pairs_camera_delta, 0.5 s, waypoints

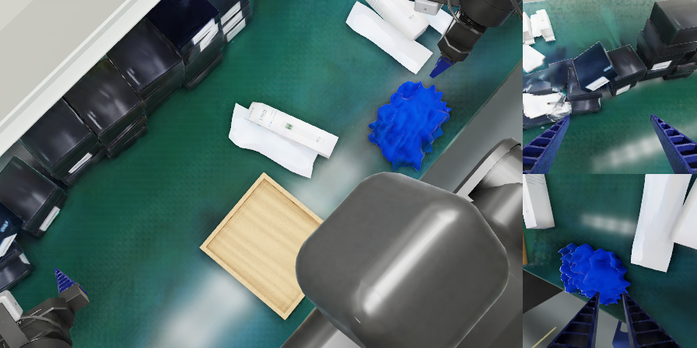R 331 -202 1285, -35 48 81, 45 -67 59, 31. L -373 185 1080, -41 -54 73, 85 -52 9, 103. Camera 1311, 0 -19 -98

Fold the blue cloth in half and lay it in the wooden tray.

R: position x=+37 y=+13 z=+34 rotation rx=-6.9 ry=+3.9 rz=+0.6 grip=+1
